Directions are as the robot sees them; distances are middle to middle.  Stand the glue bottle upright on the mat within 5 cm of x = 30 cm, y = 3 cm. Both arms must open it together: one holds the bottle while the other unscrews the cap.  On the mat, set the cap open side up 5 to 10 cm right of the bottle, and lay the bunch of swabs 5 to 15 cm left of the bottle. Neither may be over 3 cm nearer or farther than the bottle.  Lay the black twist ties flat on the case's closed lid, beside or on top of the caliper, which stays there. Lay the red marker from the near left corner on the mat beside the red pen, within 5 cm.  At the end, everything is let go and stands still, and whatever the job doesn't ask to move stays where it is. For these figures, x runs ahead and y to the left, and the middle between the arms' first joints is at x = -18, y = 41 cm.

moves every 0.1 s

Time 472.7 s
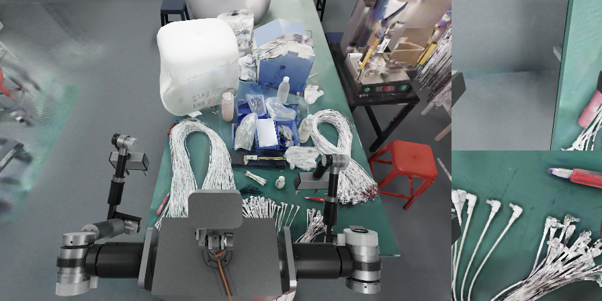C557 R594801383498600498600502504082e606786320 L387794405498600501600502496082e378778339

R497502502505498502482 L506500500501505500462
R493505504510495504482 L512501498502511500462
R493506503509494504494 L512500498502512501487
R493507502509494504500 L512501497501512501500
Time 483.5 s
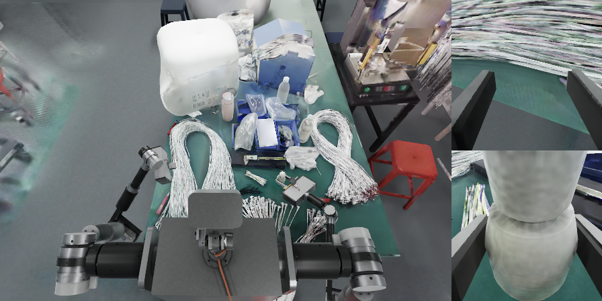C557 R566810410440534572577500564043e598792268 L429791405514597521522518404043e380779338

hold
hold
hold
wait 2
R495501500500500499490e498500500
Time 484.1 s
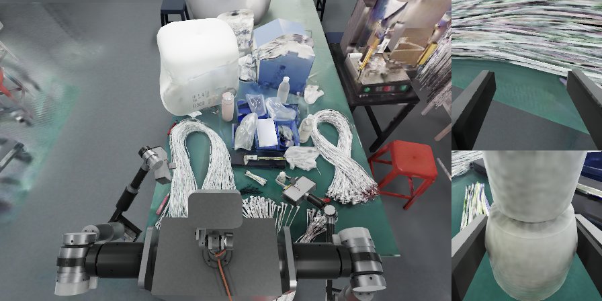C557 R566811410440534572577500564043e598792268 L429791405514597521522518404043e380779338

R480505499499500496490e494501499
R463508498500499492490e488501497
R448505497502498489490e483501497
R441498497504499488490e481501496
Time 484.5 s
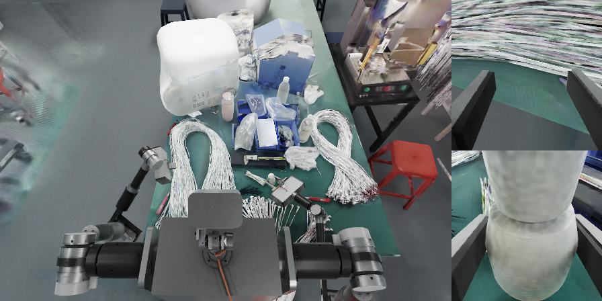C557 R551814410445542573576488564043e593792266 L429791405514597521522518404043e380779338

R441489496506499489490e480500496
R443480496508499490490e480500496
R449474496510499492490e482499496
R460475496509499495490e487499496
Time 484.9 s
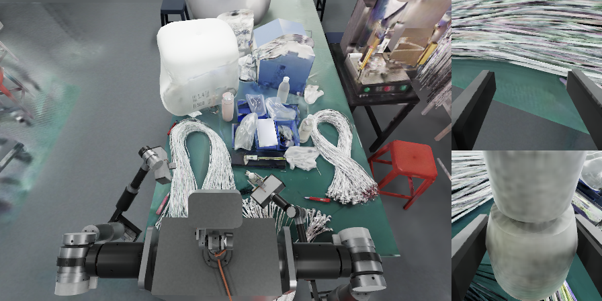C557 R528806408451540577572469562043e586792265 L429791405514597521522518404043e380779338

R476484497505500498490e492499498
R490493498e497500499
R498498499
hold
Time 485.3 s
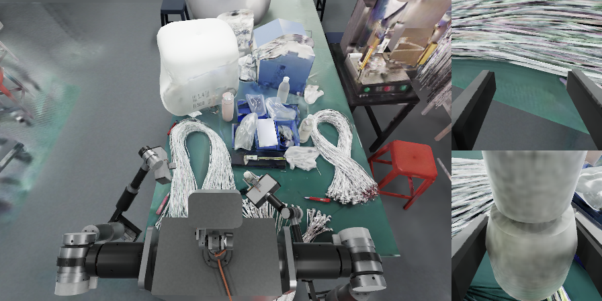C557 R524802408451538578572467561043e584792264 L429791405514597521522518404043e381779339

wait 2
L511500502500503500500e505498504
L541501508501511499500e518494514
L579499513502521497500e535488525
L606496511503528497500e548481533
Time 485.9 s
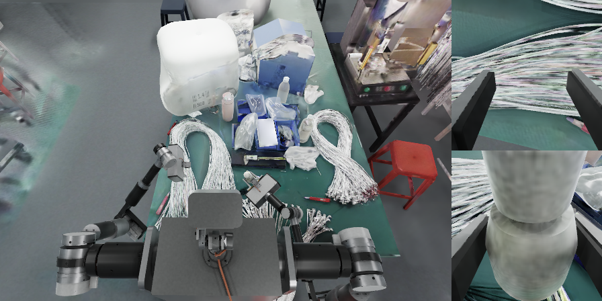C557 R524802408451538578572467561043e584792264 L453792408520596519501519402043e390775345

L623492505505533498500e558473536
L625488497507534500500e561466534
L616487490508532502500e559462530
L601486486508529502500e553462524
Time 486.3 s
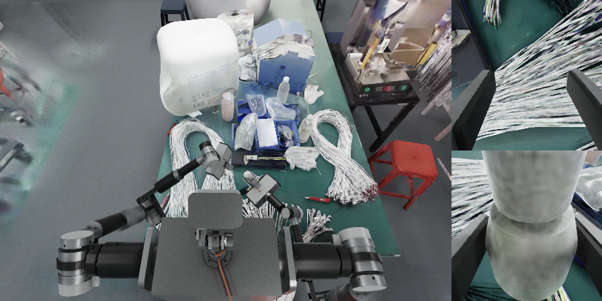C557 R524802408451538578572467561043e584792264 L504787406529594516454529416043e413763358

L575489487507522502500e542468516
L541493492505512502500e524481508
L515496497503504501500e510492503
L503499499
